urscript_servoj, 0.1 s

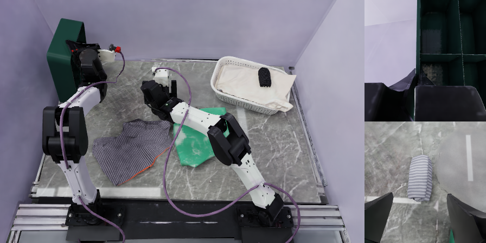R joints 48 140 113 -8 40 22, 493 91 99, 90 3 -44, 5 -100 2, 83. L joints 0 112 78 38 -30 101, 560 419 306, 87 49 5, -3 17 -99, 3. Camera -147 22 964, 50 -2 -87, 0 -100 3
servoj([0.8399, 2.4352, 1.9726, -0.1428, 0.7027, 0.3916]) # right
rq_move(8) # right
servoj([-0.0086, 1.9517, 1.3558, 0.6568, -0.5223, 1.7624]) # left
rq_move(247) # left

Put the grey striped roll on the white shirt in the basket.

servoj([0.8334, 2.4635, 1.9961, -0.1406, 0.6970, 0.3878]) # right
rq_move(6) # right
rq_move(255) # left
